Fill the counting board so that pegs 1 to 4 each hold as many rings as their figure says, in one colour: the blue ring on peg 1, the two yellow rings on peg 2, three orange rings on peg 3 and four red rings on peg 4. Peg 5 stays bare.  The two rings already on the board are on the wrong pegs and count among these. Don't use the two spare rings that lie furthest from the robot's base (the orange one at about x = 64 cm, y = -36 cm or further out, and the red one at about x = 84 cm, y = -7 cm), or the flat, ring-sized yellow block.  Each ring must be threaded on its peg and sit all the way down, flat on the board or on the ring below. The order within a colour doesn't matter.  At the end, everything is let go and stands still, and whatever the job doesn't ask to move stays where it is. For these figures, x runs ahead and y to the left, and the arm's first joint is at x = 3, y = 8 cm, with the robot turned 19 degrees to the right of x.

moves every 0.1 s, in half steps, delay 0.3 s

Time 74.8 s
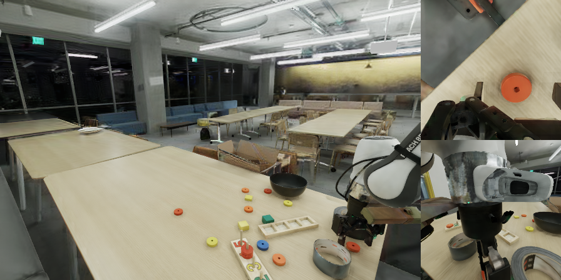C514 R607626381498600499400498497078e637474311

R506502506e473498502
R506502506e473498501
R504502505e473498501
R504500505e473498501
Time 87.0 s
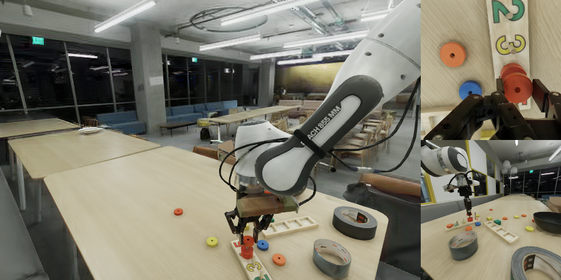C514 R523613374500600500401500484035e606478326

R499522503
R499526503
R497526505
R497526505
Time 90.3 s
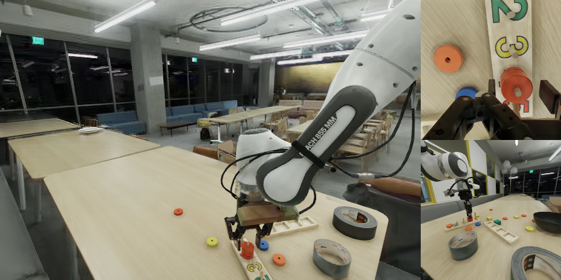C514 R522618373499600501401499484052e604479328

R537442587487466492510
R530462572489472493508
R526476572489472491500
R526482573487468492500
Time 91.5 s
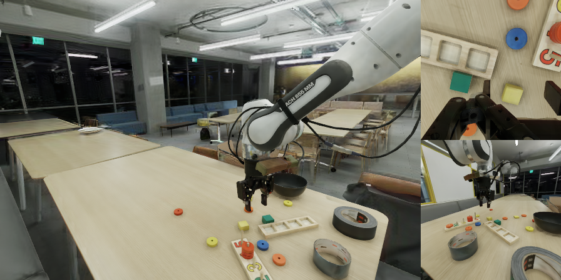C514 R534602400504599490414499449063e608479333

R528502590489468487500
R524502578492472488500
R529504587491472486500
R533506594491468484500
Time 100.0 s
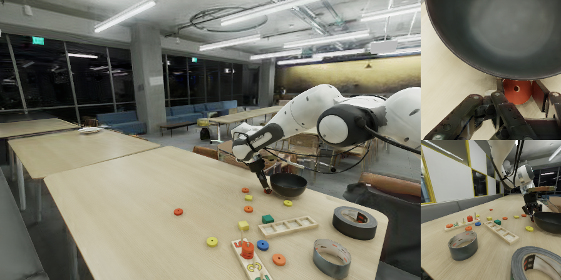C514 R566626472545589495489500401035e589524376

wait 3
R490490501
R480480502
R465466503
R453452505
R450450477497510499490
R450454451497518499490
R451462428497524499490
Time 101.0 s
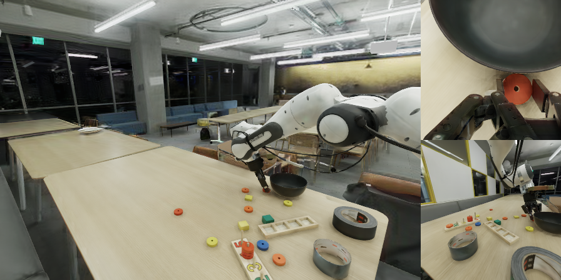C514 R563623473544590496490501401035e589524375

R462472435496522499490
R466474423496524499490
R471476413494526500490
R469476399494528502490
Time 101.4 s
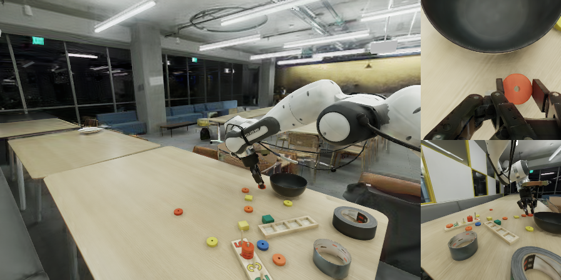C514 R556617468544590494483502402035e587522373

R475478413494522502490
R476478409494524502490
R476476403494526500490
R474478395494530500490
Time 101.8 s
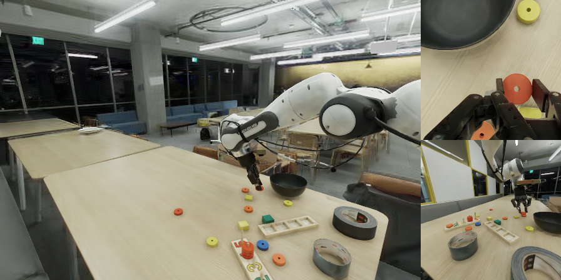C514 R551614458543590489472502404035e586518370

R479480412494524500490
R479480410496524501490
R477480404496526501490
R474478397496530501490
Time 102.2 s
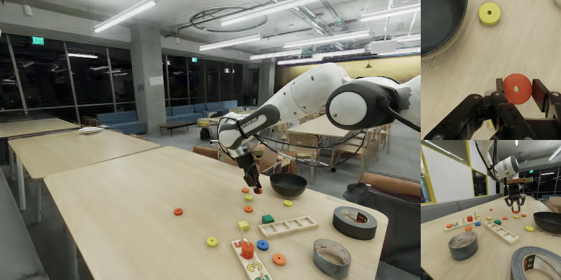C514 R547612447541590484461502408035e586512365

R478482415496524501490
R476482415496524501490
R475482411497526503490
R472482402497528503490
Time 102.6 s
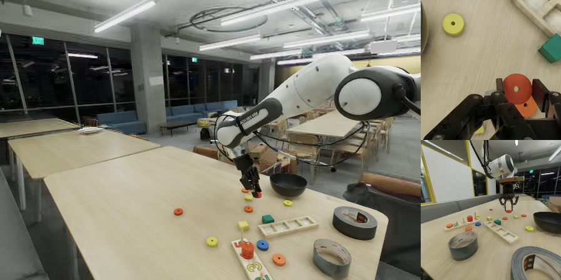C514 R543610435540590480450502413035e586506361

R475484420497524503490
R473486418497524503490
R472488415497526505490
R467488408497528505490
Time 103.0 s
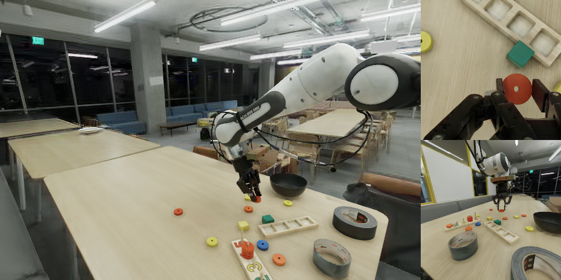C514 R540608423537589475441502420035e587501356

R474490427499524504490
R470490423499524504490
R469490420499526504490
R464490411499530504490
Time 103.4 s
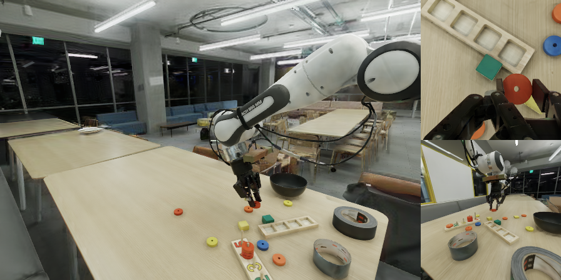C514 R536606411534589470432502427035e589497352

R470492428499524504490
R469492426500524506490
R467494420500526506490
R464494411500530506490
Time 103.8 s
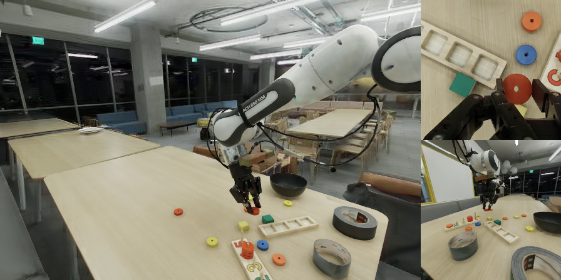C514 R533605400531589466424502435035e590493348

R470494428499524504490
R471498432499524504490
R473502437499524504490
R472506440499524504490
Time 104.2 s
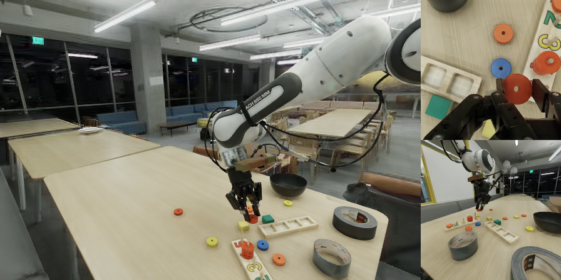C514 R529605388527589463417502444035e592490343

R474506446499520504490
R475504456500518506490
R477502463500516506490
R481500475497512505490
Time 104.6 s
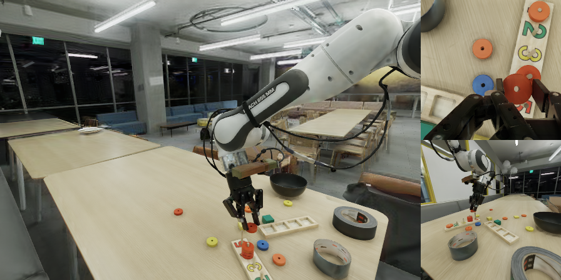C514 R526606379524589461412503452035e594487340

R484502484497510505490
R485508492497508505490
R484512497497506505490
R484516497497506505490
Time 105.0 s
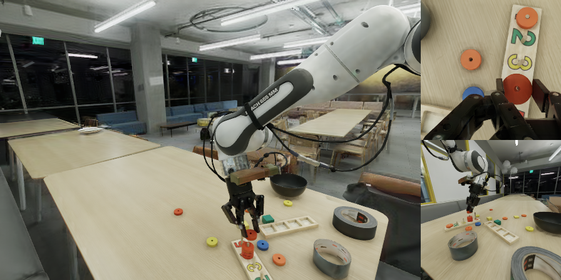C514 R525607374521589461410503457035e595486338

R482518497497504505490
R481514500497504505490
R479510501497504505490
R479506501497504505490
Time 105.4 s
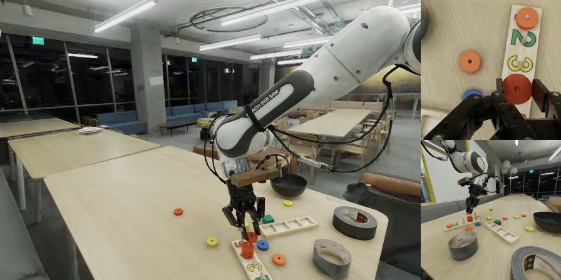C514 R525609373521589460409503458035e595486338

R479506501497504505490
R479506501497504505490
R479504501497504505490
R482504502
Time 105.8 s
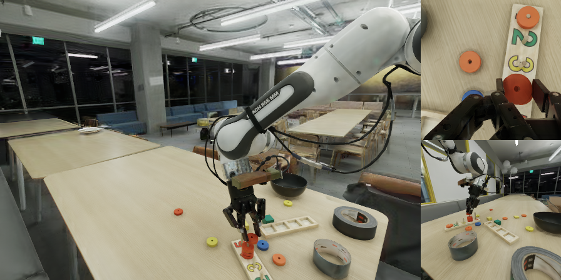C514 R526610373521590461409503458035e595486338

R487504504
R491502505
R494500506
R496500506
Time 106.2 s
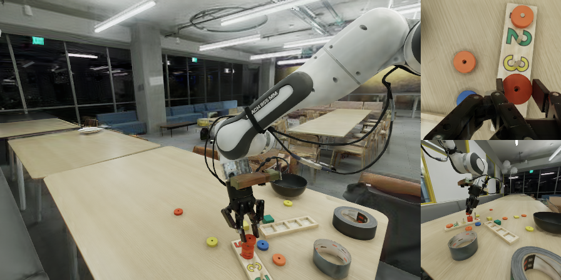C514 R524610372518590460408501460035e594486338

R497498505
hold
hold
hold
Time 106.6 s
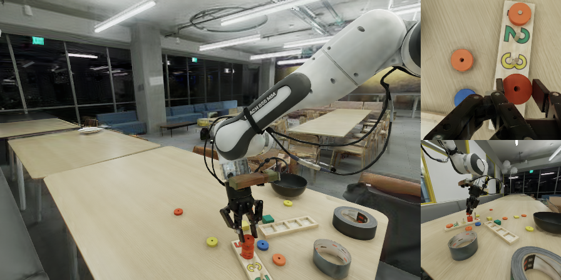C514 R523610373518590460408500460035e594487338

R503498497
R503498497
R503498497
R503498497
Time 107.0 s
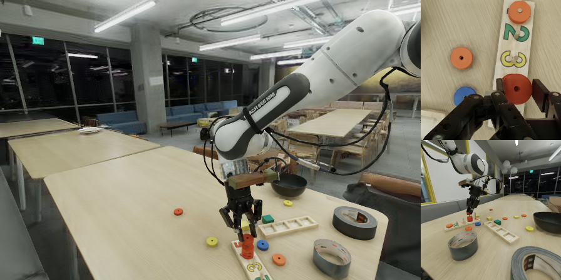C514 R522610373518590460408500460035e593487339

R503498497
R503498497
R503498497
hold
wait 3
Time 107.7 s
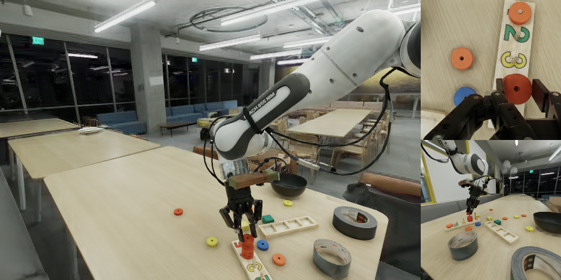C514 R523610373518590460408500460035e593487339

hold
R502502499
R504506499
R504506499
R504506499
R504506499
R504506499
R504506499
R504504499
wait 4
